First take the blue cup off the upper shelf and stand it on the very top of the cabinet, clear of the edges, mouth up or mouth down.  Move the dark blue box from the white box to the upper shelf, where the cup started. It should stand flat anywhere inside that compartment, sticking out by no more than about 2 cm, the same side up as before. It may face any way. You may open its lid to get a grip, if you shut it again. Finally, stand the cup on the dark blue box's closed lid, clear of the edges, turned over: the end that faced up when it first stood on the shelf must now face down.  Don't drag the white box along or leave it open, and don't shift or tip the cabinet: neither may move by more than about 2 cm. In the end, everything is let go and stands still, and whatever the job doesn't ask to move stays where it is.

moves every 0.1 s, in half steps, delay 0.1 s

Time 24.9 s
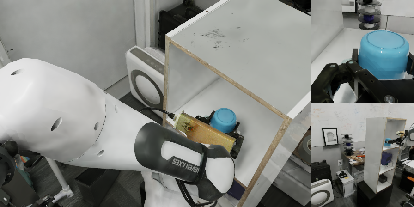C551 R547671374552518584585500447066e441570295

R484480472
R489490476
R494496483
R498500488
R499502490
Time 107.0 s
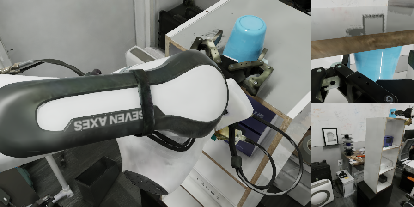C551 R544601370553500585415497553088e414560267

R517500520497502496500
R515500520497502496500
R516500518497500496500
R514500518497500496500
R514498514497500496500
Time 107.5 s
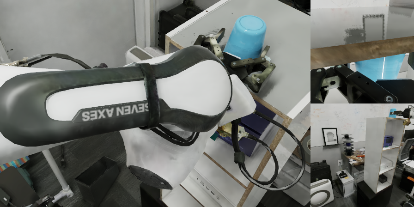C551 R545602372553500585415498553088e415560270

R511498511
R509498509
R507498509
R507498509
R507498509
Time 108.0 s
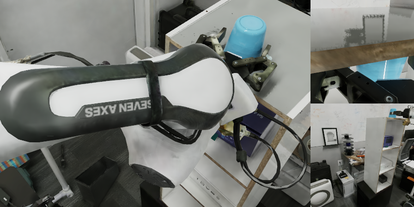C551 R546602373553500585415498553088e416560271

R507498507
R505500505
R504500503
hold
hold
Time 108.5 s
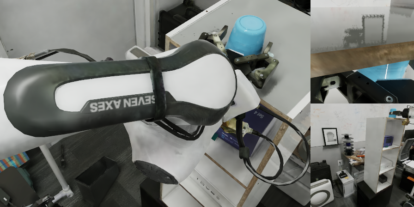C551 R547601374553500585415499553088e417560272

hold
hold
R498500498500502500460
R498500498500502500460
R498502498500502500460
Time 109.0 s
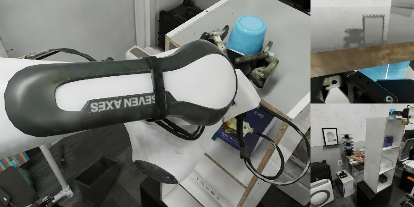C551 R547601374553500585415500553081e417560272

R496502499500500500460
R496502499500500500460
R496502499500500500460
R496502499500500502460
R496502499
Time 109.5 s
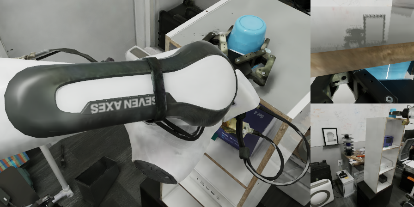C551 R547601374554500584416500554069e417560272

R496502499
R496502499
hold
R496496497
R494492497
R491484491
R486474484
R483466478
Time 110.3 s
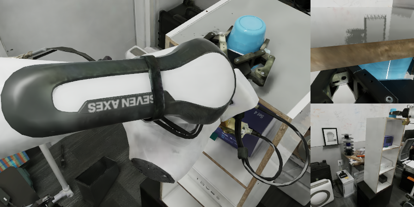C551 R547601373555501584416500555069e416560271

R479460475
R477466475
R477474477502494500490
R480484485502494500490
R483490492502494500490
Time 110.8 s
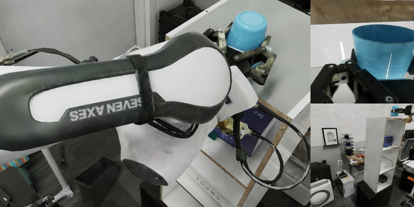C551 R546596369556500583417501556069e414561266

R488494496
R490496497
R492496497
R492496497
R494494497
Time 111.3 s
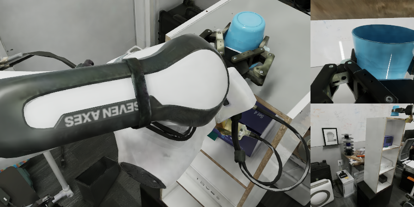C551 R545596369555500583417501555069e414561264

R496494497
R496496497
hold
hold
hold
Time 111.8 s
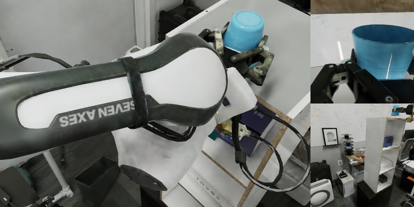C551 R544595368554500584416500554069e413561264

hold
hold
hold
R499500494501500504490
R493500489503500508490
R484498472510500517490
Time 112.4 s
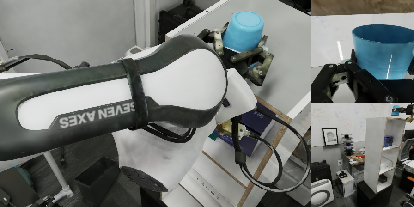C551 R543595368553500585415499553069e413561263

R473496458515500524490
R460494438520502533490
R449492425525502540490
R442490418526502544490
R436490417528502546490
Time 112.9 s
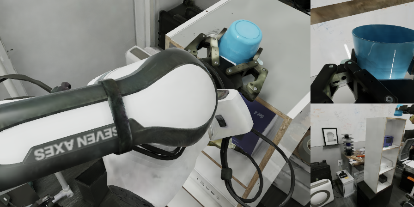C551 R539595360553500585417478552069e409563255

R436494421530500546490e443546398
R437498425530500546490e444548406
R448512437530500548490
R458522450530502548490
R470536468530502548490
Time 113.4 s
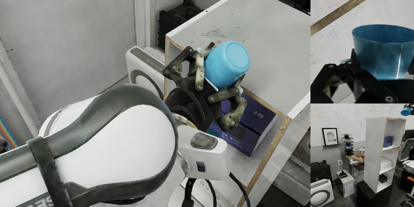C551 R530594347553499585428446544069e400570239

R480546481528502548490
R492556487528502550490
R499558490529502552490
R503558492531502553490e518508488
R503556496534502551490e522506489
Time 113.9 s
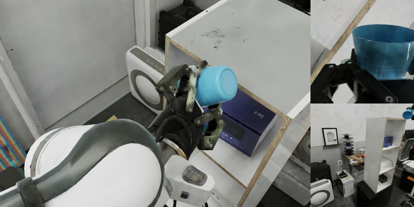C551 R525602344552500585448421533069e398574233

R502552498534504551490
R504552501534504551490
R506552501534502551490
R506552501534502551490
R506552499534502551490
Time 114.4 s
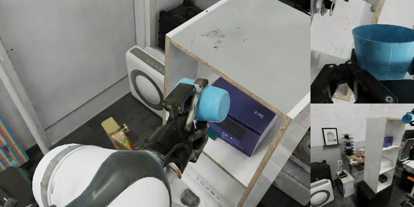C551 R524612343552501585475405517068e400574232

R504550499536504551490
R504550499536504551490e528508488
R504550499536504551490e528508490
R506550499534504551490
R508552499534504551490
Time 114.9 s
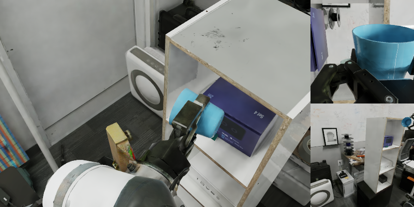C551 R523621343552501585505400498068e403576230

R508554499534504551490
R508554499534504551490
R512552502534504551490
R514550504533504553490
R526542518533504553490e556500507
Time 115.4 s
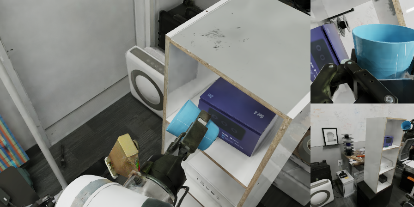C551 R522630343552501586534408480068e408578228

R535536527533506553490e566492521
R553530543533506553490
R571528556529506552490
R586526566527506552490
R595526571523506552490
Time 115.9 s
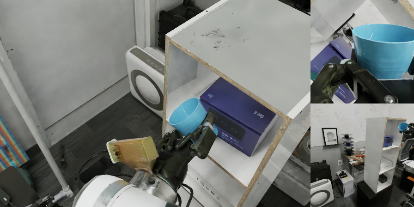C551 R525635349551497586560429462068e418578229

R599524574523506552490e600466600
R599522572524506550490e593472603
R600520570522508549490
R600520570522508549490
R600516570524508550490
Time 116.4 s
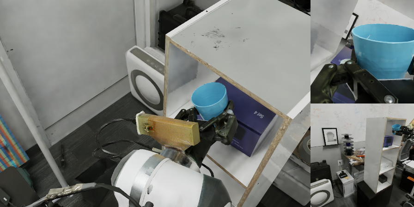C551 R536638363550498586578459453068e436577240

R598514569524508548490
R594516567522508545490
R587520562519508541490
R571518544512508532490
R564522535509508523490
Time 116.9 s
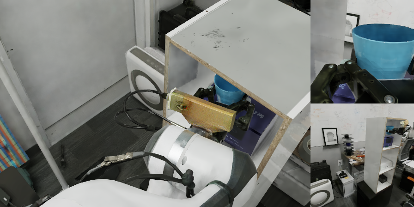C551 R548640376551498586586489450068e450580250

R559522528506508519490
R557524528504508517490
R547520522502508512490
R542520520501506510490
R538520515499506508490
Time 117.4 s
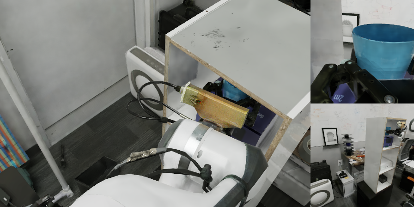C551 R553643381551498586586498449068e457585252

R539520513497506506490e525512525
R536520515496506503490e523510527
R532520514496506503490
R530518514496506501490
R529516510496506501490
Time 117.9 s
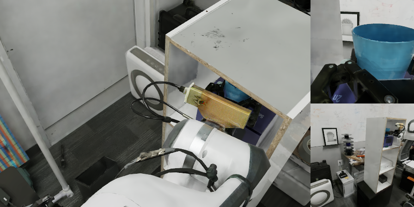C551 R554646383551498586586500449068e460587254

R529512506498508502490
R530508504498508502490
R530504502498508500490
R530502502496508499490
R530502504496508499490
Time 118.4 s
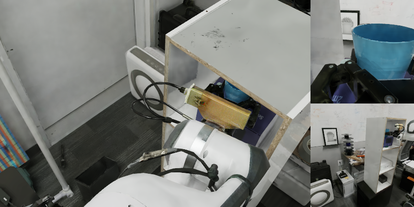C551 R555648384551499586586501449068e461588255

R528502504496506499490
R522502505496506497490
R516502504
R508502501
R502502498
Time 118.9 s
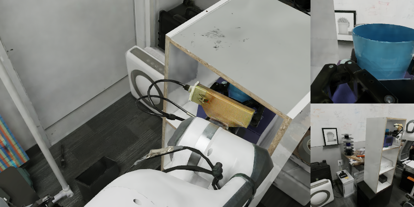C551 R558648384554499584584500446068e462588256

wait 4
R498500498
R498502498
R498502498
R498504498
R498504498
R498504498
R498504500
R498504500
R498504500
R498504500
R498504500
R498504500
R498504500
R498504500
R498504500
R498504500
R498504500
R498504500
R498504500
R496504499
R496504499
R496504499
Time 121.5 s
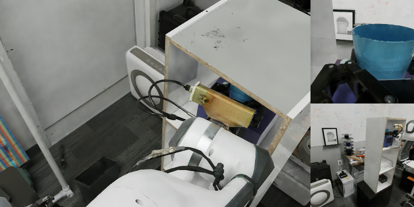C551 R558648384554499584584500446068e462588256

R496504499
R496504499500498502520
R496504499500498502520
R496504499500498502520
R500498500500500500513
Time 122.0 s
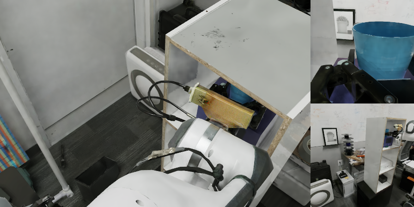C551 R558650384554500584584500446079e462588256

R508482501
R510478501
R510478501
R508480503
R504484503
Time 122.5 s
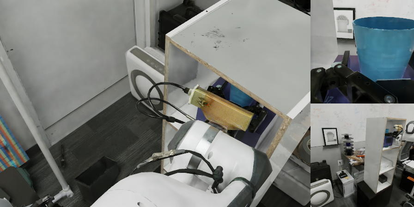C551 R558650384554500584584501446088e463589256

R500492502
hold
hold
R493500491
R490500485
R478498467
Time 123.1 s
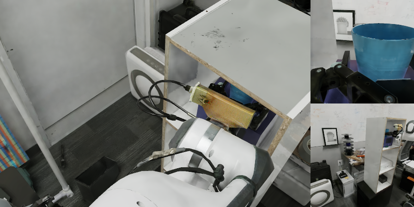C551 R559649384554499584584500446088e462589255

R464498453
R450494435
R440492423
R446494436
R442494434
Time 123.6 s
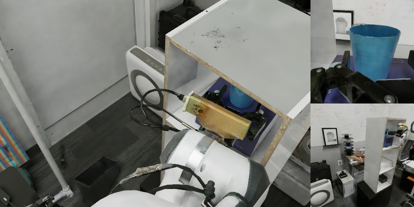C551 R554646374555499584584498445088e456586248

R438494435501496504500
R438490435501496504500
R452496451503496506500
R457498458503498506500
R460500466503498506500
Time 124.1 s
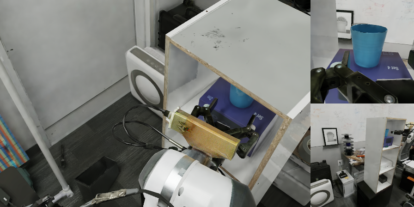C551 R547643362555500584584497445088e445582240

R460498468503498506500
R463498471503496506500
R469500474503498506500
R474502480503498506500
R476502485503498506500
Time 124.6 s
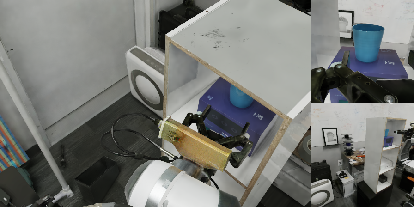C551 R542642356555500584584497445088e438581236

R478502487503496506500
R478502485505496507500
R480502483505498509500e480500485
R482502485505498509500e482502485
R483502492505498507500
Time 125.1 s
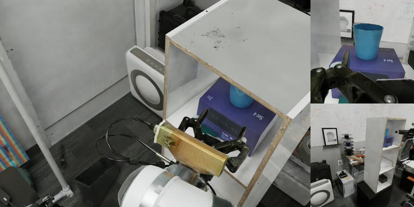C551 R540642353554500584584496446088e435580234

R486504496505498507500
R488504498505498507500
R488504500505498507500
R490502501505498507500
R492502499505498505500
